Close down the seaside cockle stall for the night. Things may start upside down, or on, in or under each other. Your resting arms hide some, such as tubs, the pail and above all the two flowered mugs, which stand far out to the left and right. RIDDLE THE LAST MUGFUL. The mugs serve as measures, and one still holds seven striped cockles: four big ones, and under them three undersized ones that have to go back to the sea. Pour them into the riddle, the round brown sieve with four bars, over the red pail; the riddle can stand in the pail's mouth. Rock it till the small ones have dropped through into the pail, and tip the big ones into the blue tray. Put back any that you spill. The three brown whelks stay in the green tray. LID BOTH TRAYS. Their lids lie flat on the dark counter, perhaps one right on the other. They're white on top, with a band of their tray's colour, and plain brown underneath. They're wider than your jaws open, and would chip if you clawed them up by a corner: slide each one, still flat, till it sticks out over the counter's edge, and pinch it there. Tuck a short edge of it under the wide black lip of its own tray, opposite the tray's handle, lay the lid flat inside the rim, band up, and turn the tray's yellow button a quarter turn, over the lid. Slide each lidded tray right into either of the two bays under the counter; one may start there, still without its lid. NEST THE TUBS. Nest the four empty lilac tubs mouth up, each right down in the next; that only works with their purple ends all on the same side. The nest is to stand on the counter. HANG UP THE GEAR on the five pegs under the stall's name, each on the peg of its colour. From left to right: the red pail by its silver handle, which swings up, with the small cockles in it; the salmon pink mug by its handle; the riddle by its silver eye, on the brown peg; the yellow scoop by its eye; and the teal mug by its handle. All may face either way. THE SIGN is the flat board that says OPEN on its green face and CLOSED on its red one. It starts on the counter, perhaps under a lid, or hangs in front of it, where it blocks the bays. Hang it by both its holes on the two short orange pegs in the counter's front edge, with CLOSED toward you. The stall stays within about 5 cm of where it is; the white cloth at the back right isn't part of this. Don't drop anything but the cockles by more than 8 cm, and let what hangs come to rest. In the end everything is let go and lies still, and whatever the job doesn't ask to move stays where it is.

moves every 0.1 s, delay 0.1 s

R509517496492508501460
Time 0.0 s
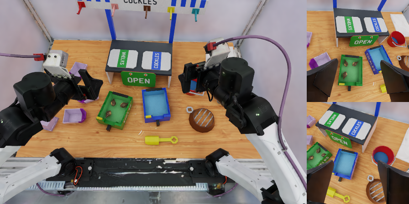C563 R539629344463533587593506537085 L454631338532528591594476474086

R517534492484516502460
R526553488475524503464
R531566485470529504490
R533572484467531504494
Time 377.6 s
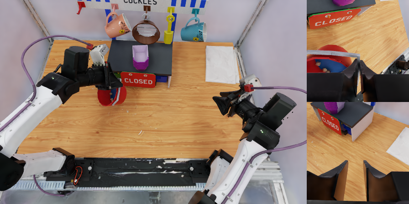C563 R567650334447521582584500554029 L475656351565553554575446462004

L471423516528495473496
L469422517531495475496
L467421518533495477496
L465423521535495479496
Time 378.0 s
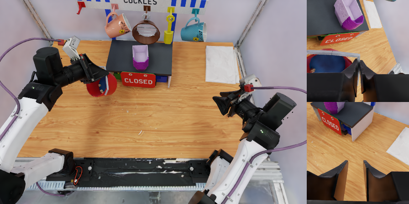C563 R567650334447521582584500554029 L462645358565529570568437463004

L465425522536494481496
L465429524536492483496
L465431526536491485496
L465437530535490485496
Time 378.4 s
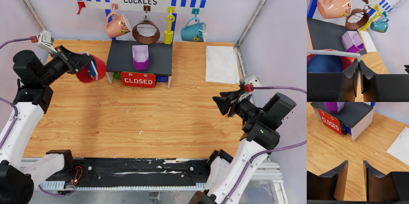C563 R567650334447521582584500554029 L448634367556502583563434459004

L463443532534489485496
L464449531534488484496
L463450530534486483496
L463457528534486480496
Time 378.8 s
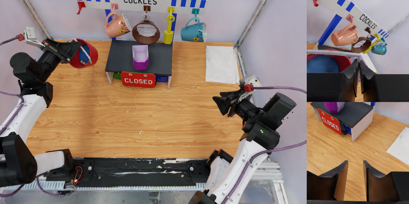C563 R567650334447521582584500554029 L436630380543481588559433456005

L463464526533486479496
L470481522525489481496
L477493519519492485496
L486483505516495491496
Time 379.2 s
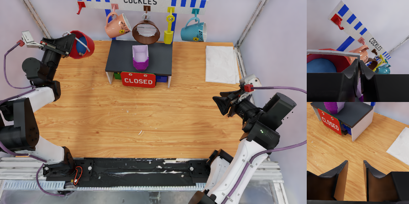C563 R567650334447521582584500554029 L426636394526464590553428456005

L493471496516497495496
L496469501509492500496
L497476512500485503496
L501479518495482505496
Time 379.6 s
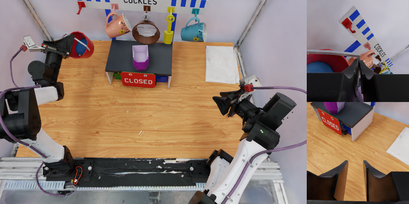C563 R567650334447521582584500554029 L422640397517463591551424460005

L506473520494481507496
L506463518496481509496
L503459518497481509496
L503460518497481509496
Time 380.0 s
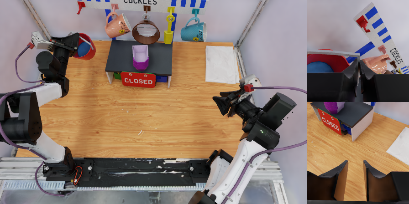C563 R567650334447521582584500554029 L425644404504479598559422480005

L504461517497482509496
L509454515500486507496
L512447513504490505496
L508451508507494504496
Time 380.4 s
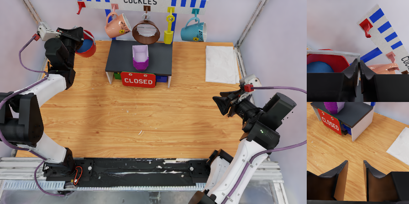C563 R567650334447521582584500554029 L429641410492489599566425497005

L504459504508496503496
L500470502507498502496
L500472501507499502496
L501468501509500501496
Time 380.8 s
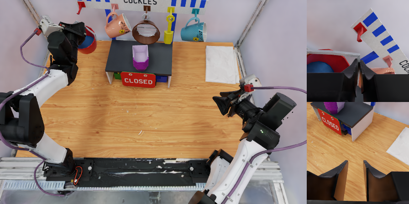C563 R567650334447521582584500554029 L430637411488490599567426501005

L502466501510500501496
L502467500510500501496
L502473499508501500496
L502483499506501500496
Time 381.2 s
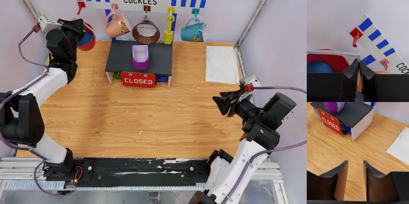C563 R567650334447521582584500554029 L430633412488486598568427498005

L501491499503501500496
L502495499
L501498499
L501499499
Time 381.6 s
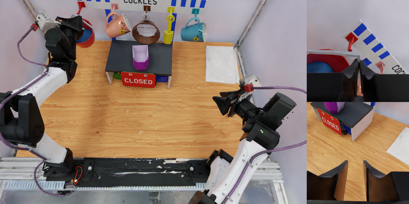C563 R567650334447521582584500554029 L430630412488482598568427496005

hold
L501499499
hold
hold
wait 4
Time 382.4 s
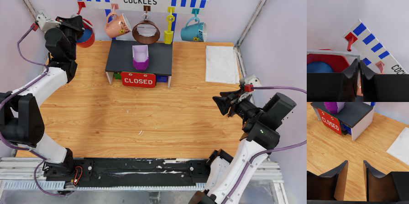C563 R567650334447521582584500554029 L430630412488482598568427495005

L502497503
L503495506498499500496
L504491510
L504494514498499500496
L504503519497499500496
L502513523496499500496
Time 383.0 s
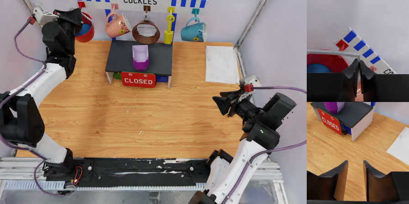C563 R567650334447521582584500554029 L432621413489478597568427491005

L501520525495499500496
L500521524495498500496
L499520523495498500496
L498518522496498500496
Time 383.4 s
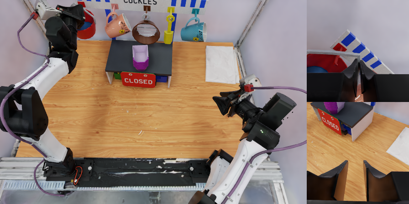C563 R567650334447521582584500554029 L432622419489478597568427492005

L497517517496498500496
L497521512496499500496
L497522509497499500496
L497522509497499500496
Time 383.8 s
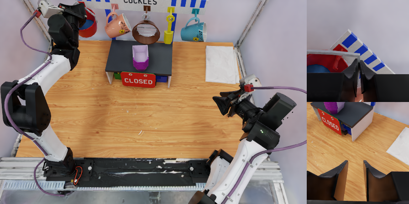C563 R567650334447521582584500554029 L433623423489479597568427492005

L496523508497499500496
L496525508497499500496
L495525507
L495524506
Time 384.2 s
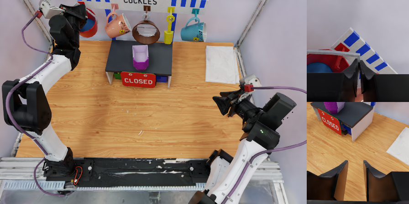C563 R567650334447521582584500554029 L433625423489480597568427493005

L495523505
L495522505
L495521505
L495521505497499500496
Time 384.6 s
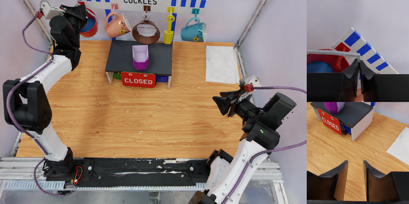C563 R567650334447521582584500554029 L433626424489480597568427493005

L495521505497499500496
L495520504497499500496
L496516503497499500496
L498508501
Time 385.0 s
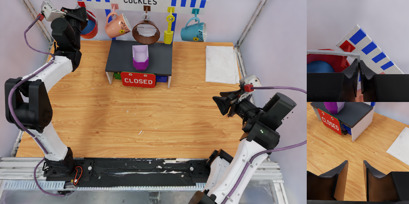C563 R567650334447521582584500554029 L432630425488481598568427494005

hold
L500498499
L500498499
L500498499
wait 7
L501501500
L502503500
L502503500
L502503500
L502503500
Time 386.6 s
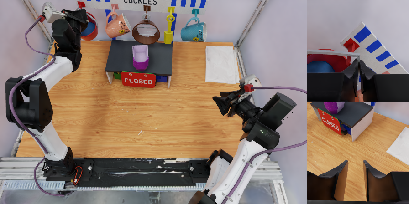C563 R567650334447521582584500554029 L432632425488482598569427495005

L503503500
L503502501500500500514
L502502501500500500510
L501503501500500500509
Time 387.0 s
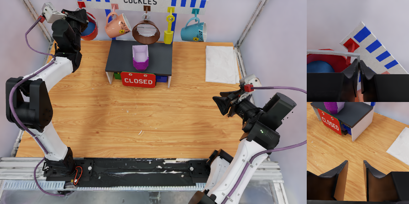C563 R567650334447521582584500554029 L432631425489481598568427494010

L499505502
L499506502
L499505502
L499505502
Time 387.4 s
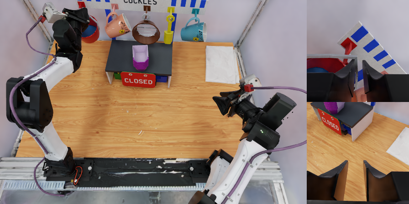C563 R567650334447521582584500554029 L433631425489481597568427493015

L499505502
L499505501
L499505501
L500505491
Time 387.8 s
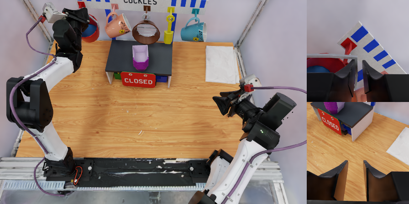C563 R567650334447521582584500554029 L433631425489481597568427493015

L501504482500499500500
L503507470
L503508461
L509498449500503504500
